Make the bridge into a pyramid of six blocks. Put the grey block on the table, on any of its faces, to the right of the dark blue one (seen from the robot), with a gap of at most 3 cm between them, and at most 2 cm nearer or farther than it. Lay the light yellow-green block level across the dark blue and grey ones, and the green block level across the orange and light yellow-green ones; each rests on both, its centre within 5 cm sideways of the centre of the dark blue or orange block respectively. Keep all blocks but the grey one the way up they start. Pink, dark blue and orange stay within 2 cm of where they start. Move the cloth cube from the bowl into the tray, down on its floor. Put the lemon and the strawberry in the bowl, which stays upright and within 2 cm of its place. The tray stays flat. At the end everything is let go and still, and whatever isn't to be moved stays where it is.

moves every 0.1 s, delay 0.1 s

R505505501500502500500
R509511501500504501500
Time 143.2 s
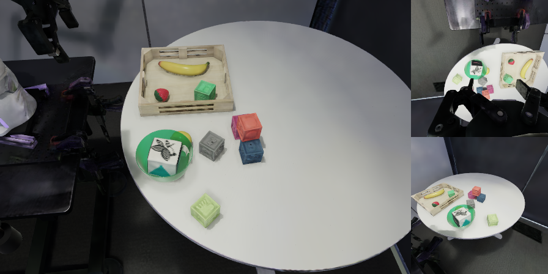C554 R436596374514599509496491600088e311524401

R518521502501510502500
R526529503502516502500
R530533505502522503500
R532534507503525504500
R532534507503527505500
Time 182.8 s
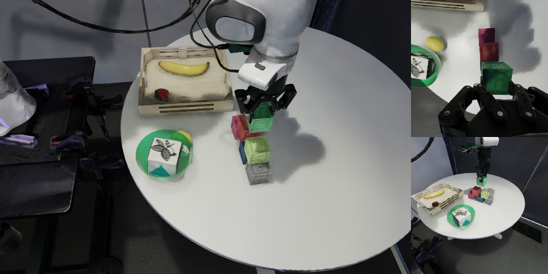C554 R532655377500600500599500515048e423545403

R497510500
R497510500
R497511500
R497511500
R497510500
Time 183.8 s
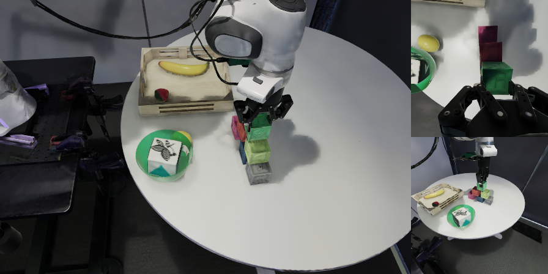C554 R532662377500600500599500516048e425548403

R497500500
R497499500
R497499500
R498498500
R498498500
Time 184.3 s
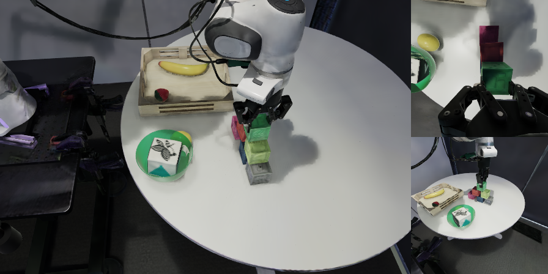C554 R532663377500600500599500517048e425548403

R498498501
R498498500
R498498501
R498497501
R499497501
R499498501
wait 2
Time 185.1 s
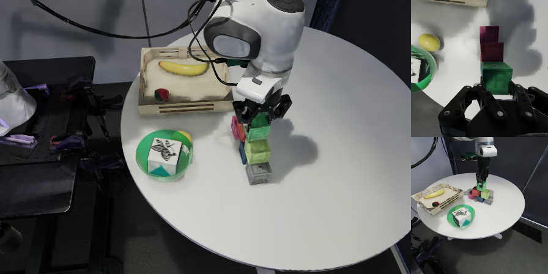C554 R532662377500600500599500517048e425547403

hold
hold
hold
hold
hold
hold
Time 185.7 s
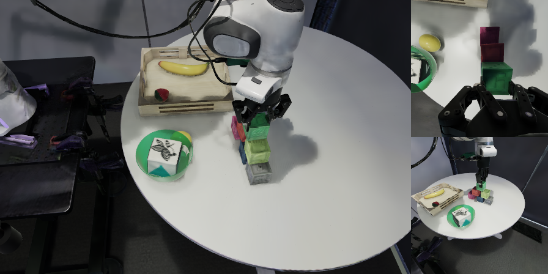C554 R532662378500600500598500517048e424547403

hold
R500500499500500500540
R500500499500500500540
R500499499500500500540
R500499499500500500532
R500499499500500500523
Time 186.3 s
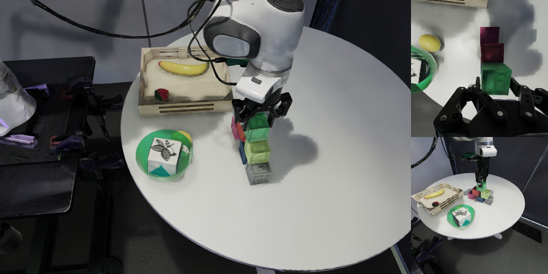C554 R532662378500600500598500517073e424547403

R500499499500500501515
R502492499500500501506
R503485499
R497474499500501501500
R490465498500502501500
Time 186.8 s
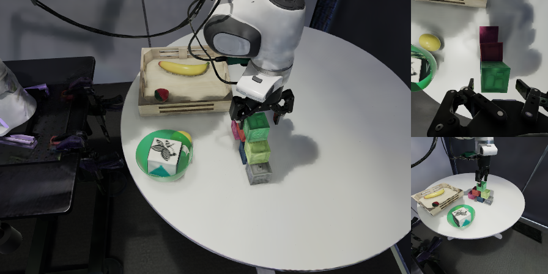C554 R532659377501600500599499517088e423545403

R475470497500504501500
R461479496500505502500
R449492496500507502500
R445501496500508502500
R445507496499508501500
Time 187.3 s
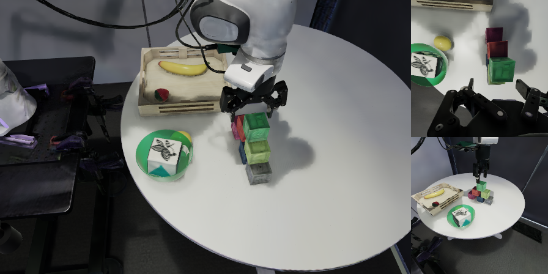C554 R522652375500600501599500512088e416537403

R446510497499508500500
R448511497499508500500
R449511497499508500500
R451511497499508499500
R452510497499508499500
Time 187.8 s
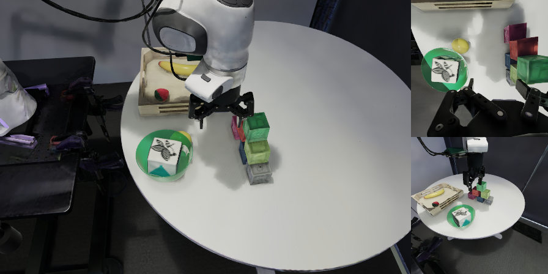C554 R504657372499600501600501504088e408529403

R453510497499508499500
R454510497499507499500
R456510497499507499500
R457510497499507499500
R470506499499506499500
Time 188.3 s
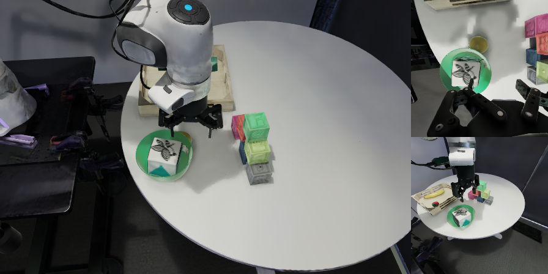C554 R486663369499600501600501496088e402524402

R474505500499506499500
R479505500499505498500
R480505500499505498500
R486503500499504499500
R490503500499504499500
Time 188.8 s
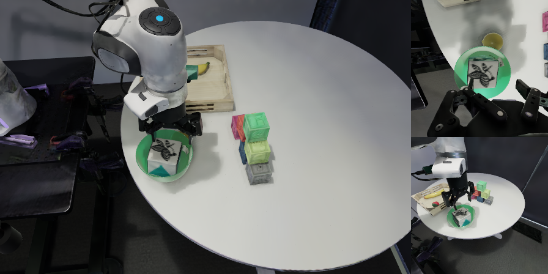C554 R476667368498600501600502491088e398522401

R494503500499503499500
R496504500499503498500
R497505501
R498505501
R499504500
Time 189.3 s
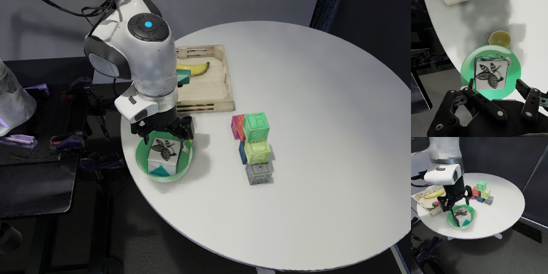C554 R472670368499600500599501489088e397521401

R500504500
R501504500
R503502500
R505501500
R507500500
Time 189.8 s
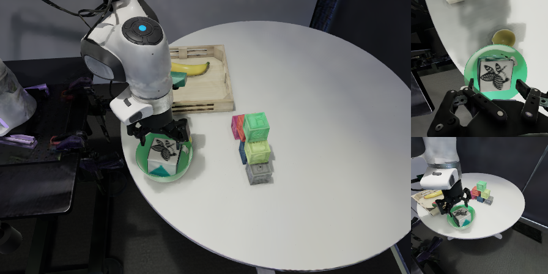C554 R470671368499600500599501488088e397521401

R507499500
R507499500
R507500500
R506500501
R505500501
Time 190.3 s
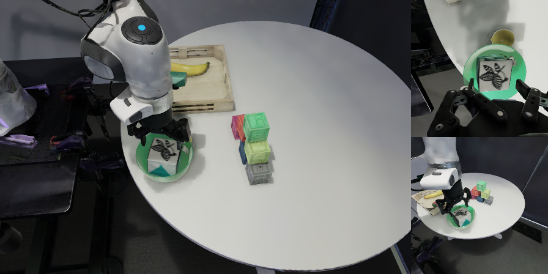C554 R471671368500600500599500488088e397521401

R504500500
R502501498
R501502498
R500502498
R500502498
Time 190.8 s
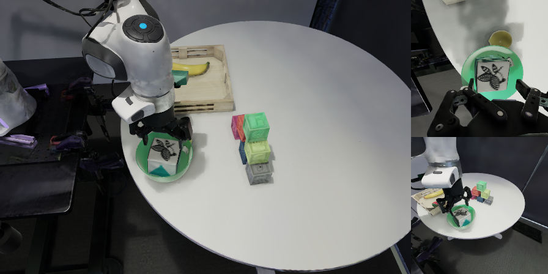C554 R472671368501600500599499488088e398521401

R500502499
hold
hold
hold
hold
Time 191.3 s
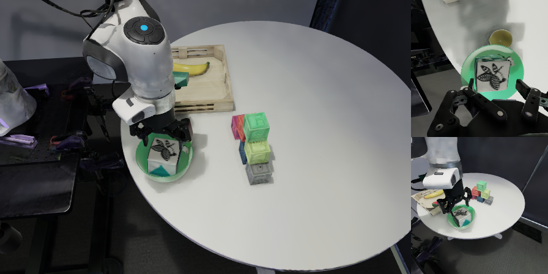C554 R472671368500600500599500488088e399522401

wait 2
R499504501
R499508502
R499514502501499501500
R499518501
R501520499
R502520497
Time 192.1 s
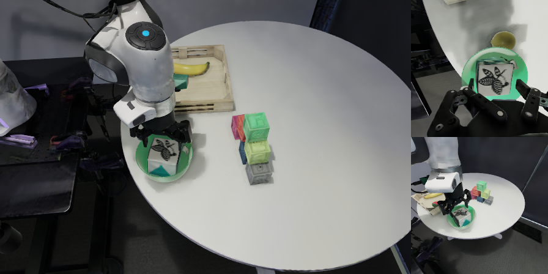C554 R471675369499600501599501489088e401524401

R503518497
R503515497
R503509498
R502505498
R502503498
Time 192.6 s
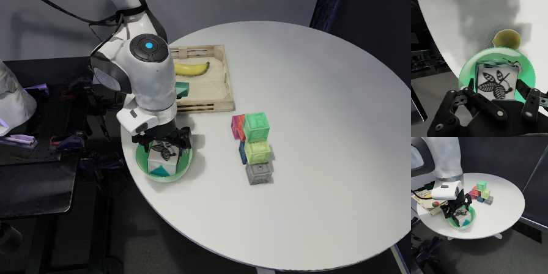C554 R471680369498600501599502489088e405526401

R502501498
R502501498
R502501498
R501502499
hold
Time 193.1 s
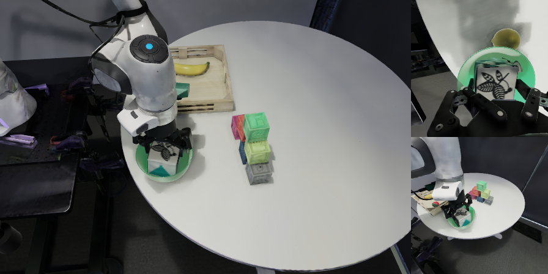C554 R472681369499600501599501489088e405527401

R499501500499499499460
R499501500499499499460
R499500500500500500460
R498500501500500500460
R498500501500500500460
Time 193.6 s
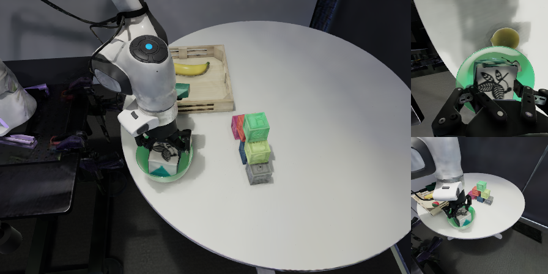C554 R472681368500600500599500490072e406527401

R498500501500500500460
R498500501500500500460
R498500501
R498500501
R498500501
R498500501
R497493501
R495486501
R495473502
R494459502500501500490
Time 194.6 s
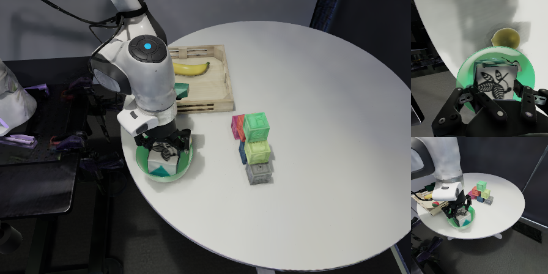C554 R471680369500600500599500489072e403525401

R495448501500503501490
R495442502500504501490
R496440506500506501490
R496442509500506501490
R498447518500507501490
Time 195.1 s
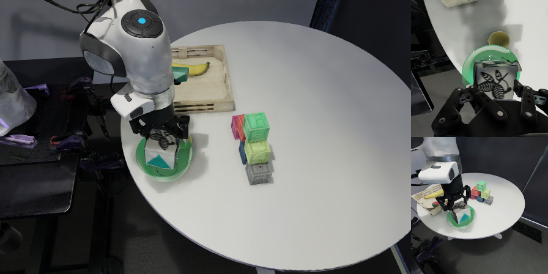C554 R472664369501600501599499486072e393519401

R500452524499507501490
R502459531499507501490
R504465535499508502490
R505471537498508502490
R507474538498508502490
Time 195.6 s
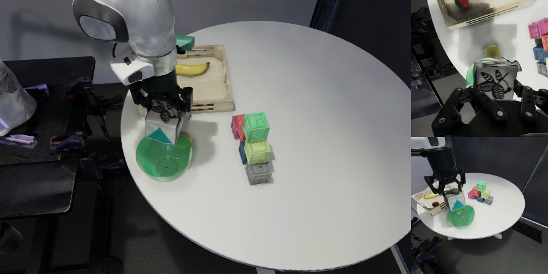C554 R474651381501600502598499478072e382514402

R509477539498507502490
R511478539498507502490
R512479538497508501490
R513480538497508501490
R513481538497508502490
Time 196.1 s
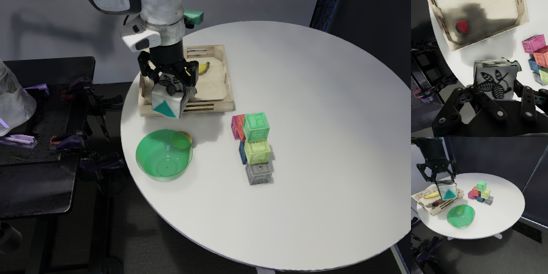C554 R478646398501600503596500471072e380514404

R514481538497508502490
R515482537497508502490
R515483537497508501490
R516485537497508501490
R517488538497508502490
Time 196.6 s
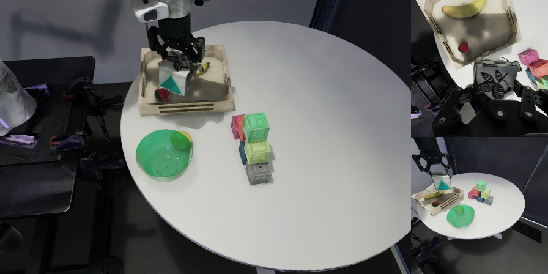C554 R482641414502600503593500464072e380514407

R518492539496508502490
R519496539496508502490
R519504539496508502490
R519510538497508502490
R518520533497509502490
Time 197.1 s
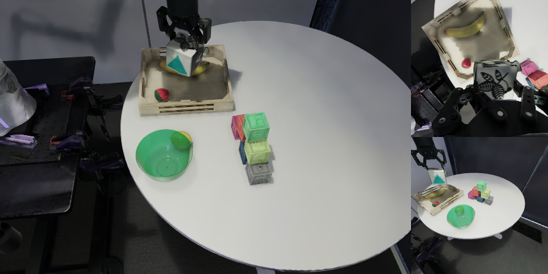C554 R486641430501600502591500458072e384515411

R518527530497509502490
R517535525498509501490
R517540521498509500490
R515544514499509500490
R514545510499509500490
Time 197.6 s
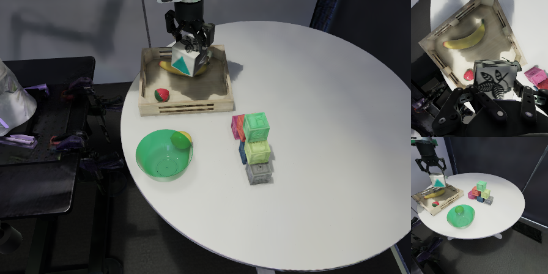C554 R488653439499600501587501451072e393520417

R513545506499509500490
R512545505499509499490
R512542504499508499490
R511537504499506499490
R511530504499505499490
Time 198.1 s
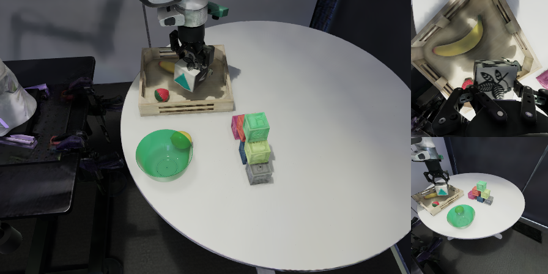C554 R488671440499600501583501444072e402527422

R511519505499504499490
R511515505499504499490
R511512505499503499490
R511511504500503499490
R510511504
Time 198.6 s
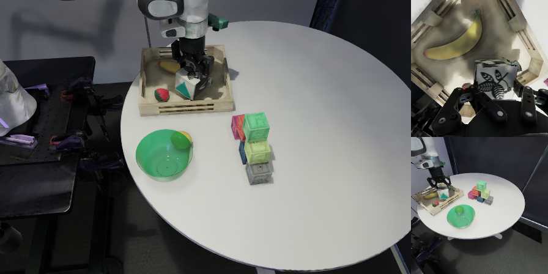C554 R488678440499600500582501443072e407531424

R510511503
R510510503
R510510503
R510509503
R510506503
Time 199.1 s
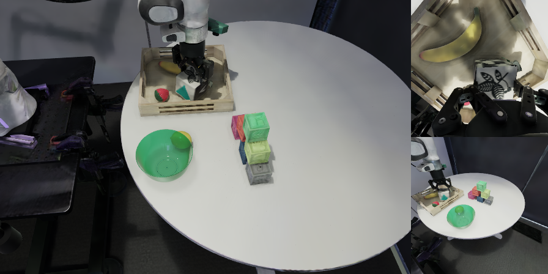C554 R488681440499600500582501442072e409533425

R510504502
R510502502
R509502502
R509502502
R509502502
R508502502
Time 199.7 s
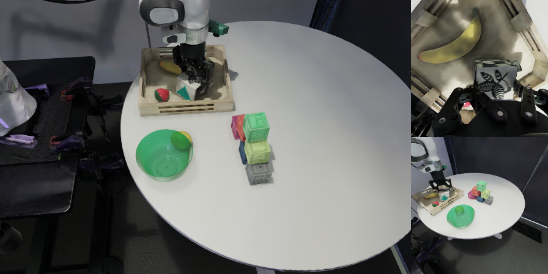C554 R489682440500600501581501442072e409534426

R506502501
R503502501
hold
hold
R498501500
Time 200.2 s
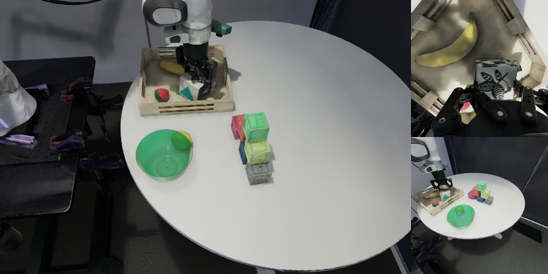C554 R491682441500600501581500441072e410535426

R498501500
R498501500
R498500500499500501516
R498500500499500501516
R498500500499500501516
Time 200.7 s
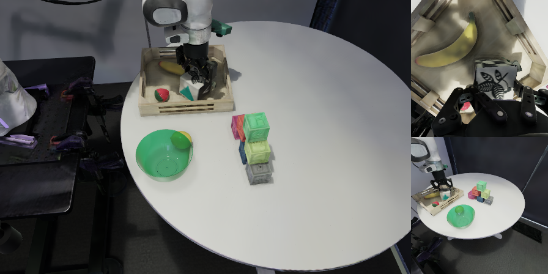C554 R491682441500600501581500441078e410535426

R499498500499500500510
R500495500
R501493500
R502487500
R502481500
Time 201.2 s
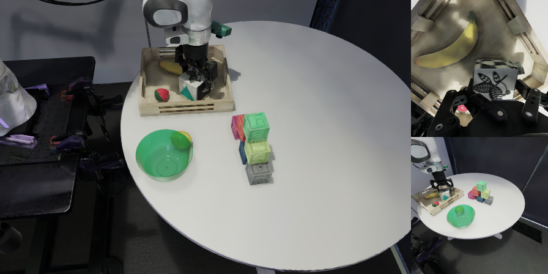C554 R491683441500600501580500441088e410535426

R500470498
R498460496
R487458493499500500500
R476459491499502500500
R462470487499503500474
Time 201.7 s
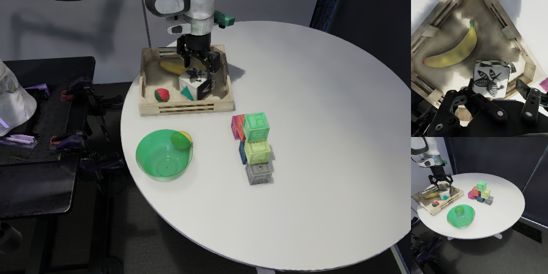C554 R492673442500600501580500440088e406531425

R451481485499504500474
R445490484499504500477
R445496484499504499487
R448501485500504498500
R450504485500503498500
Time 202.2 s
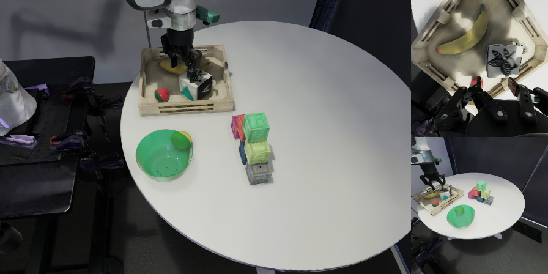C554 R477671438498600500576502435062e398524422

R464502488500502498500
R470505490500502497500
R476507492500503497500
R477510493500503497500
R482507495501502497500
